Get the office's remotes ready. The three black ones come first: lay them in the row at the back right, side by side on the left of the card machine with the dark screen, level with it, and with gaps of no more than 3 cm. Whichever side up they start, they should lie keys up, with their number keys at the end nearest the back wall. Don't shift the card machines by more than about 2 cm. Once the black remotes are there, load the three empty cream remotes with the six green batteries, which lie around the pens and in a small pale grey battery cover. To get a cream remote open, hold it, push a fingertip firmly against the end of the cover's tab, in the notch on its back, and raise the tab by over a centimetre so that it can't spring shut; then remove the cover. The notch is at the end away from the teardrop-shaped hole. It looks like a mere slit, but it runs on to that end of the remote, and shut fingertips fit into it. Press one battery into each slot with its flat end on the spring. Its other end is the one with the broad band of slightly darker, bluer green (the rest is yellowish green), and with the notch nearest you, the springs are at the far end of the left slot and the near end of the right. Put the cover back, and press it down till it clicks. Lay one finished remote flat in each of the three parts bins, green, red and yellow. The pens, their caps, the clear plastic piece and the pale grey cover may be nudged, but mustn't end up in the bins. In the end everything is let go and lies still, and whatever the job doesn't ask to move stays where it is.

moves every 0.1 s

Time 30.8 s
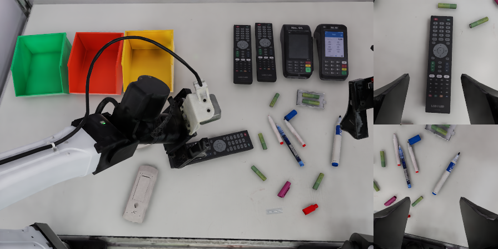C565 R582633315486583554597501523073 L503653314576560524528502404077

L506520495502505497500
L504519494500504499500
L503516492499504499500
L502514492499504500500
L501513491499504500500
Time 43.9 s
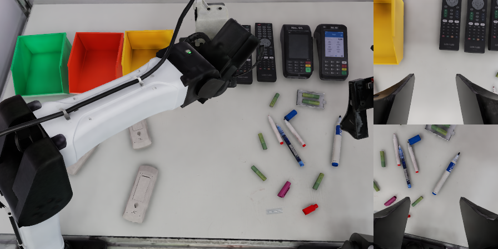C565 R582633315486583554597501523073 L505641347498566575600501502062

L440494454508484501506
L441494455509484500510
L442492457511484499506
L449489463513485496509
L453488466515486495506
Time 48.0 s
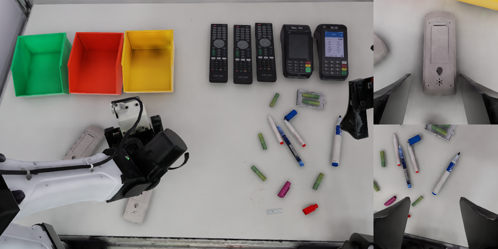C565 R582633315486583554597501523073 L463670322473553580595505529071

L506503499498501496500
L505502499499501496500
L504501499
L503501499
hold
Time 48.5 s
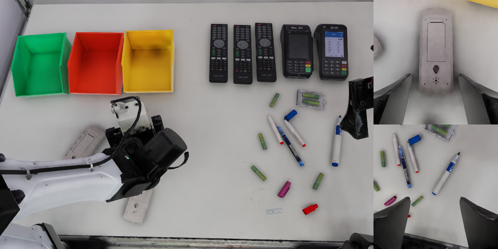C565 R582633315486583554597501523073 L465671322475555579596502529071

hold
hold
hold
L499499500500500501460
L499499500500500501460
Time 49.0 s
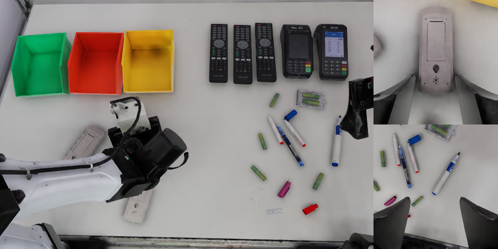C565 R582633315486583554597501523073 L465671322475555579596501529060

L499499500500500500470
L499499500500500501482
L499499500500500501482
L500499500500500501482
L498487500502500500490
L496475499505499499490
R489504499493511505495 L501464502507502497490
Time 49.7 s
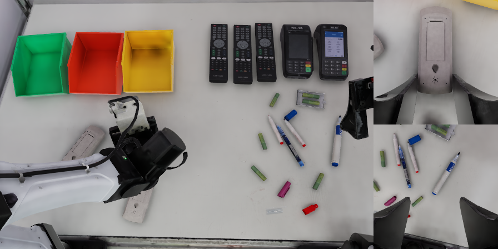C565 R582634315486583554597501523073 L465668322476555580596500529049

R477508497487522511495 L507457505510505496490
R457513500479529515493 L522460498510516496490
R444514502474532516500 L535464490510527498490
R436514505472535513487 L549476479508539500490
R433515504470537510489 L559485473506546501490
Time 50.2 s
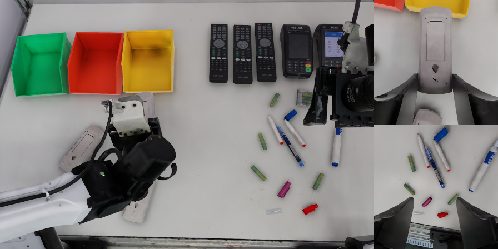C565 R562639317483592535598519496059 L473657318500548588600492505049

R433516502470539504482 L564493471505550502490
R434516501470541499489 L566495469505551502490
R433516504474539495492 L562495473505547501490
R431515507477537492500 L558494475505542499490
R432519511484530492489 L547500483503532499490
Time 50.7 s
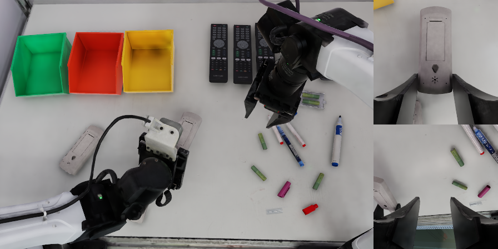C565 R532647323489599509589514456044 L490659307541549577589497454049

R432522514490524494489 L536510487501523500490
R452527505493517495492 L525519492499515502490
R469528499496512497500 L518522495498510503490
R486523495497509498500 L515517497498507501490
R492519496499506499500 L513512498499505500490
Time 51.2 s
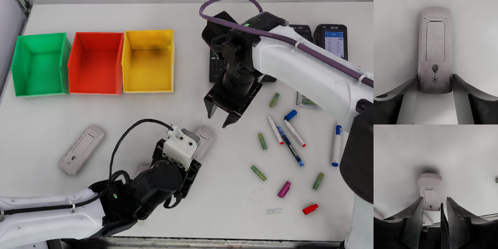C565 R514656327491600504581509442034 L493669304546557568582502443049

R495518494498503498500 L513506500500504498490
R497518491497502497500 L513503501501504497490
R499515491497501497500 L512500501501504497490
R502512491497501497500 L510500500501504498490
R503510492497501497500 L508499499500504499490
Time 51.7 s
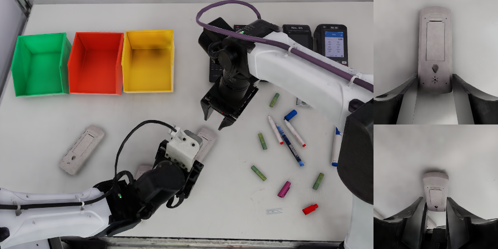C565 R512659327491599505580510441034 L495671304547557568582502443049

R503508492497500496500 L508499499500503499490
R504508492497500496500 L508499499500503499490
R504508492497500496500 L508499499500503499490
R504507492497500497500 L507499499500503499490
R504506493497500497500 L506499499500503499490
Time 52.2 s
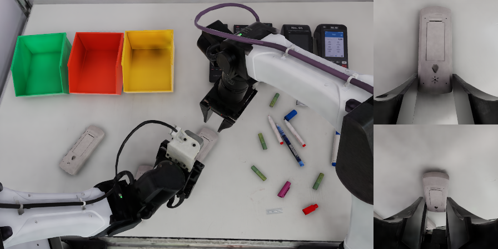C565 R512660326491600503580509441034 L495671304547556568581501442049

R504503495498500498500 L505499499
R503501498 L504499500
R502500499 L503499500
L502499500
hold
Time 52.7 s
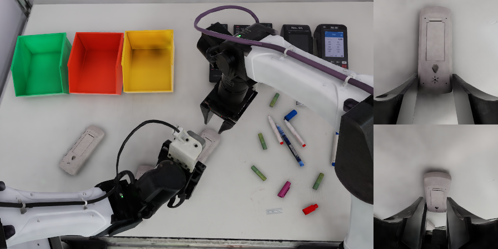C565 R513661325492600502580507440034 L496671304549556566580501440049

hold
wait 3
R499506500500501499483 L499501500
R498512499499501499483 L498503499499500501490
R498516498498501498479 L497503498
R497518498498501498490 L497504498499500502490
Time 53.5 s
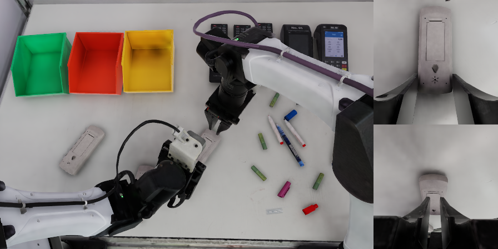C565 R513663323495600500580504440011 L496671304549556566580501440049

R497515499498501499486 L497504498
R497512500499501500493 L497504498
R496507502 L497504498
R496504503 L497504498
R495502504 L497504498
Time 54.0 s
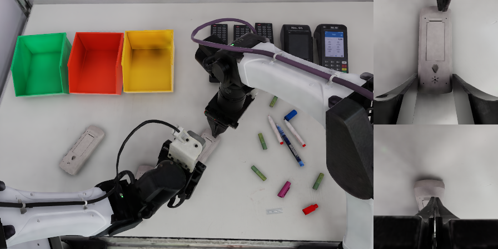C565 R514667322497600497580501439000 L496671304549556566580501440049

R495502504 L497504498
R496502504 L497504498
R496501504 L497504498
R496501503 L497504498
R497500502 L497504499
R497500501 L497504499
L497504499
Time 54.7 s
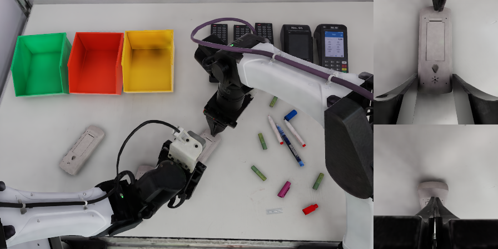C565 R513667323496600498579502439000 L496671304549556566580501440049

L497504499
L497504499
L497503499
L497503499
R499504501500499499500 L497503499
R497509501500498499500 L497503499
R497512501 L497503499
R497511501499498499500 L497503499
R499505502 L497503499
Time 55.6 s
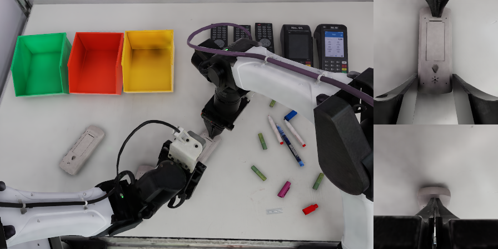C565 R512671323497600497580500440000 L496671304549556566580501440049

R500501501 L497503499
L497503499
L497503499
R499500500 L498503499
R499499499500500500500 L498502499
R496499496 L498502499
R494499492499499499500 L498502499
R493498491 L498502499
R493498490 L498502499
R493497492 L498502499
R493496492 L498502499
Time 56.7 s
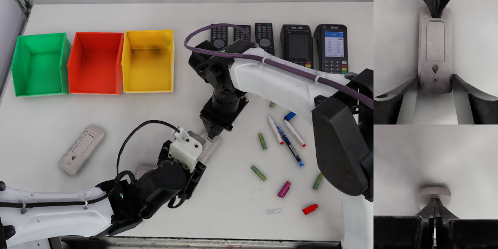C565 R512671323499600498580500440000 L496671304549556566580501440049

R493495492 L498502499
R493493492499499502500 L498502499
R493493492 L498502499
R493492493 L498502499
R493492492 L498502499
R493492492 L498502499
R493492493 L498502499
R493492493 L499502499
R493492493 L498502499
R493492493 L499502499
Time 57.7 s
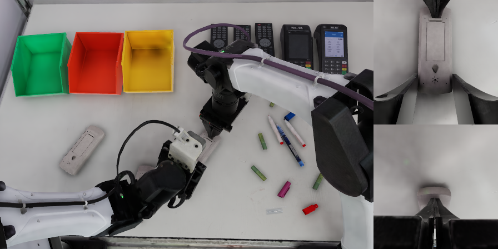C565 R512671323500600499580499440000 L496671304549556566580501440049

R493493493 L498502499
R494493493499500503500 L499502500
R494493494499500503500 L499502499
R494493494499500503500 L499502500
R495494494498499503500
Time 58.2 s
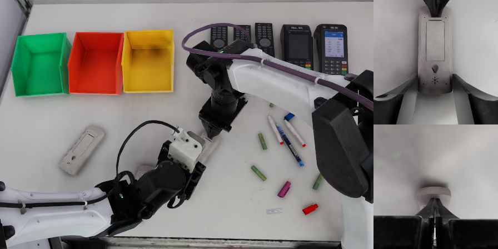C565 R511670322500600499580500440000 L496671304549557566580501440049

R495495494498499503500
R496496494498499503500
R496496494498499503500
R496496494498499503500
R496496494498499503500
R496496494498499503500
R496497494498499503500
R496497494498499503500
R496497494498499503500
R496498494498499502500
R496498494498499502500
R496499494498499502500
R496498494498499502500
R496498494498499502500
R496498494498499502500
R496498494498499502500
R499498498498499503500
R502498502499499503500
R502495504500498504500
R502491505501498505500
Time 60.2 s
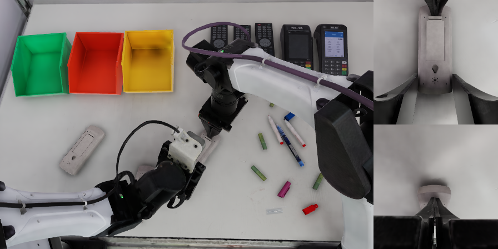C565 R511669322500600500580500440000 L496672304549557566580501440049

R506491511501498505500
R510493516502499505500
R514496521502501505500
R518498525504503503500
R515492520506504501540
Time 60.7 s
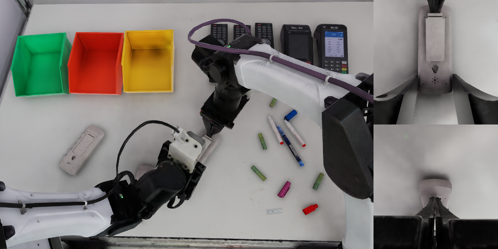C565 R511667322493600497581504441000 L496672304549557566580501440049

R512487515509504499540
R507485506510504497535
R503487498510503495500
R503498495508503493500
R505508497506504491500
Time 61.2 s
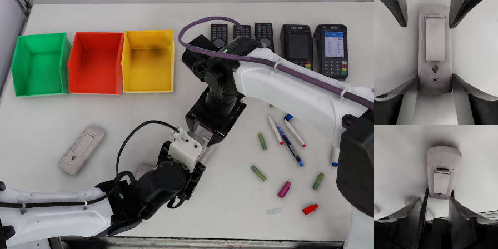C565 R504659316487599500582511444042 L496672304549557566580501440049

R511514505505505490500
R514515510505506490500
R516515515506506490500
R517516517506505491500
R518516520506505491500
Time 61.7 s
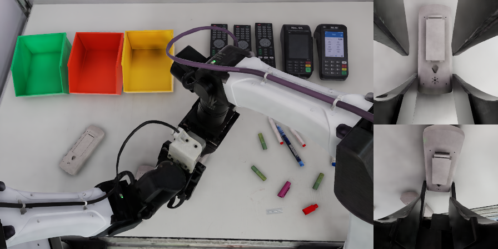C565 R500659311488599498582509444042 L496672304549557566580501440049

R520516522507505491500
R521516523507505491500
R521515523507505491500
R521516523507504491500
R521516523507504491500
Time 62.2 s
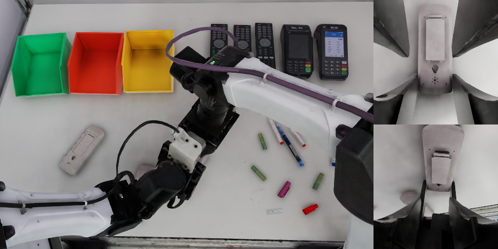C565 R501659310489599498582508443042 L496672304549557566580501440049

R519515522507504492500
R518513520506503492500
R514511518505503493500
R508508513504501495500
R503506508503500497500
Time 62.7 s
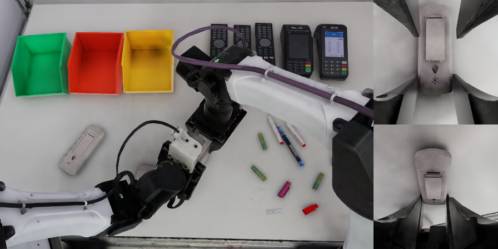C565 R506663314496600501580504440042 L496672304549557566580501440049

R500501504
R498498502
R498498500
R498498499
R498497499
R498498499
R499498499
R499498499
R499498500
R499498499
R499498499
R499504500500500499500
R498510501500500498500
R499514502500501497500
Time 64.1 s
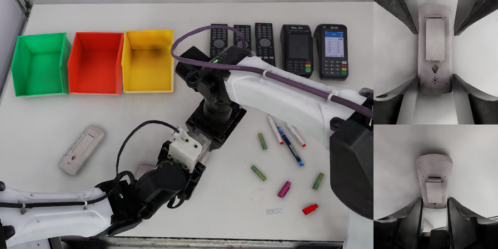C565 R506664315497600503580504441042 L496672304549557566580501440049

R499518502500501496500
R499518501499501496495
R500516500500500496495
R499512499500500497500
R499508500
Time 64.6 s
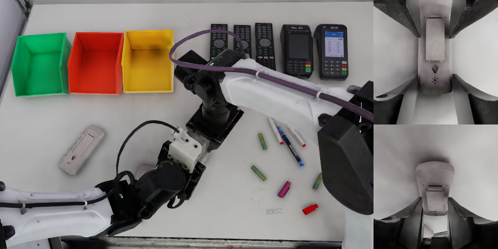C565 R506667316499600502580502441037 L496672304549557566580501440049

R500508499
R500508499500501497500
R500507499500501497500
R500508498500501497500
R500506498
R500503499
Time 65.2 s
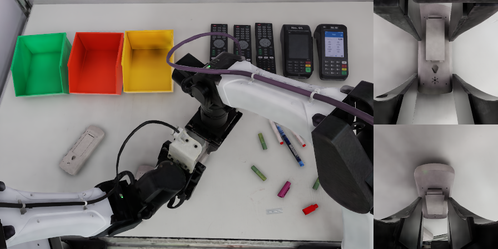C565 R506669316501600502580500441037 L496672304549557566580501440049

hold
hold
hold
R501501501500500500495
R500501501500500500495
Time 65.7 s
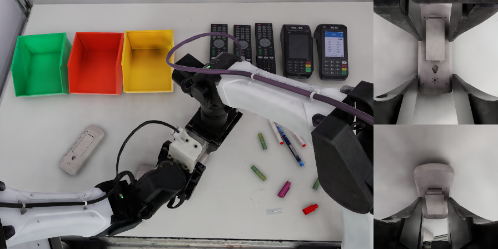C565 R506669315501600502580500440035 L496672304549557566580501440049

R500501501500500500492
R500501501500500500492
R499501501500500500492
R499501501500500500492
R499500501500499500493
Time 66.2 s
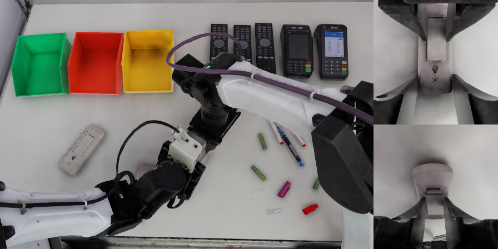C565 R506669315502600501580500440025 L496672304549557566580501440049

R499500501500499500494
R499500501500500500495
R499500501500500500495
R499489501502499502506
R500477500503499504500
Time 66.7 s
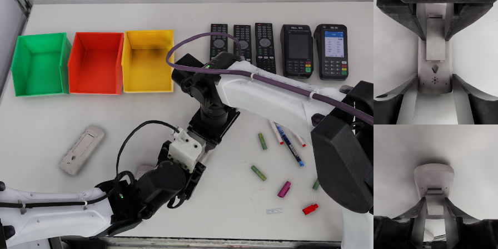C565 R506669316501600502580500440024 L496672304549557566580501440049

R501469503506498507500
R502460507508497510500
R520462502507497509500
R539470493505498507500
R549486487501500504500
R546497486498500502500
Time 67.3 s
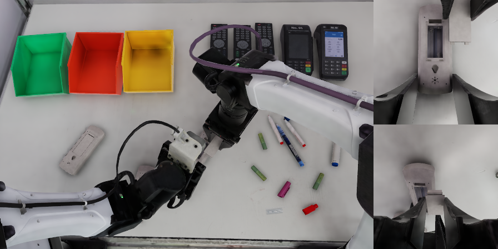C565 R515663315497600507579506440024 L496672304549557566580501440049

R528504491498499502500
R516509493497498501500
R508511494497498501500
R504514495496498500500
R505517494494499499500
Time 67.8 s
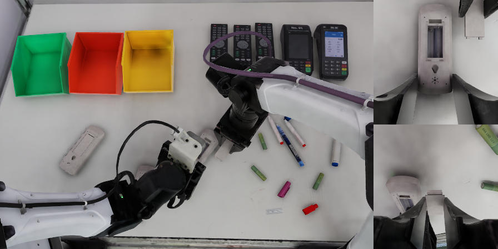C565 R520668314499600505580504440024 L496672304549557566580501440049

R505520492493499498500
R506515492494499499500
R505509493495499500500
R505504493496499501500
R505502493496499501500
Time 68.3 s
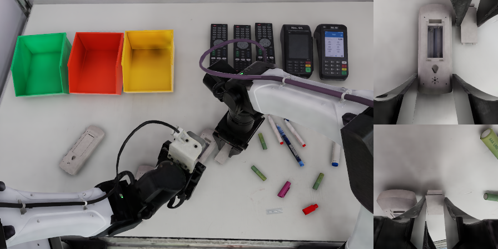C565 R520673314502600502580500440024 L496672304549557566580501440049

R505500493497499501500
R505499492497499501500
R505499492496499501500
R506499492496499501500
R505499493497499501500
R504498495
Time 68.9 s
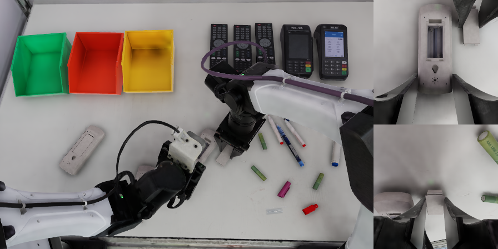C565 R521674313501600500580499440024 L496672304549557566580501440049

R502497497
R499495500
R499495501
R499495501
R500495501
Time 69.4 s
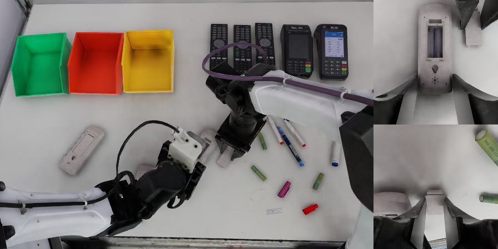C565 R521674312501600499581498441024 L496672304549557566580501440049

R500495501
R500496501
hold
hold
hold
hold
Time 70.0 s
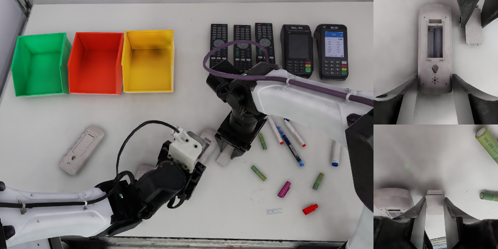C565 R521673312500600500581500441024 L496672304549557566580501440049

R501501500499500499514
R500501500499500499512
R500501499499500499510
hold
hold
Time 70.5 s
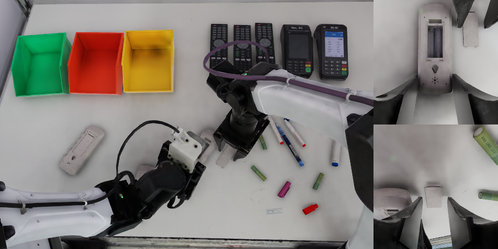C565 R521673312500600499580499441037 L496672304549557566580501440049

hold
R499487500502500502500
R499473500504500504500
R501463502508492506500
R502456505512484507500
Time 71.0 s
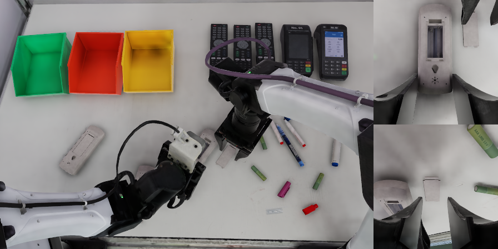C565 R522668312498600502582502443037 L496672304549557566580501440049

R514462509514471505500
R526474512515461501500
R536486513514453497490
R543495512514449493490
R542499512515452493488
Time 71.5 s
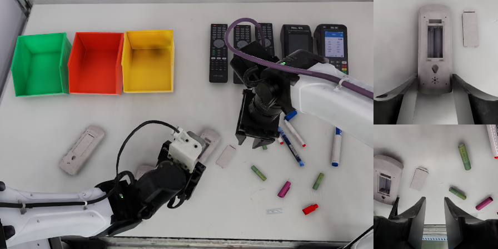C565 R532659314493599512598509483026 L496672304549557566580501440049

R540500514515456494495
R530509513511466495500
R521517512506475495500
R510523510502484495500
R505525507499490496500
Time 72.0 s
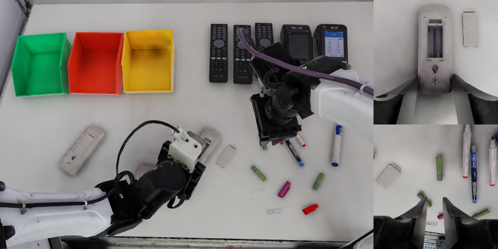C565 R541662315493599515598504517023 L496672304549557566580501440049

R503525506498495496500
R502522505499497497500
R501516505
R501511505
R501509505
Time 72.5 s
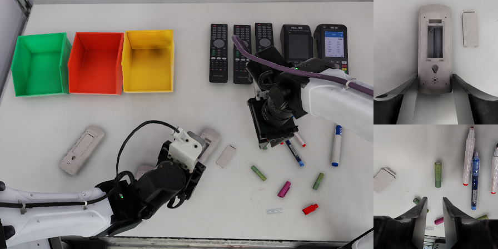C565 R542666315495599512598503520023 L496672304549557566580501440049

R502509504
R502509504
R502509504
R501508503
R501505503
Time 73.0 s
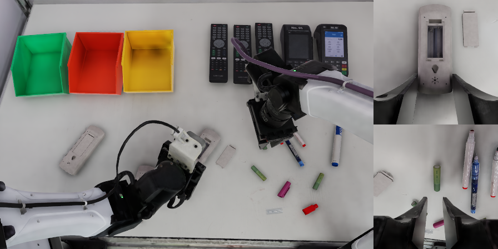C565 R542667315495599513598502521023 L496672304549557566580501440049

R500502502
hold
hold
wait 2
R500506500498500499500
R500512502
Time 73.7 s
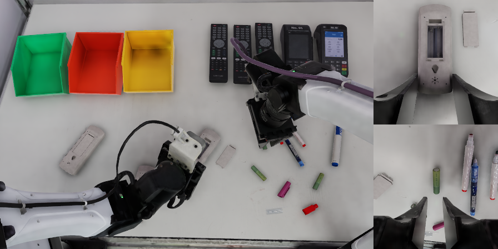C565 R542669316496599513598501521023 L496672304549557566580501440049

R501516502497500498495
R501516502497499499495
R501512502
R500509501498499499500
R499505501
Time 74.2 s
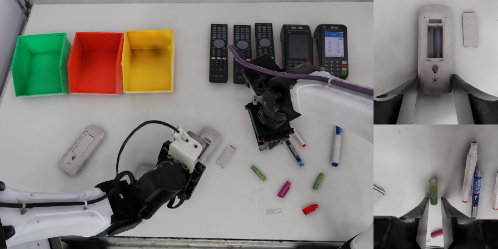C565 R543674316498600509598500521018 L496672304549557566580501440049

R498502501
R498499502
R498499502
R498499502
R498499502
R498499502
R498499502
R498499502
R498499501
R498499502
R498499502
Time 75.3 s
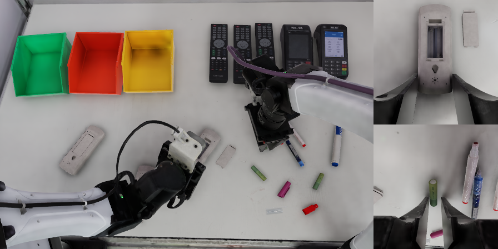C565 R543674316499600508598500521018 L496672304549557566580501440049

R498499501
R498499501
R498499501
R499499501501500501494
R499499502501501501494
R499499501501501501491
